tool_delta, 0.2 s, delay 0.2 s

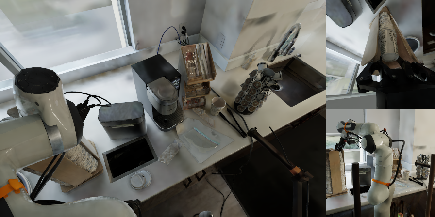R -413 511 258, -53 84 12, -21 0 -98, 59. Camera 958, 0 82 57, 100 0 0

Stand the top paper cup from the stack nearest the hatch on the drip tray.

R478502460499501500501
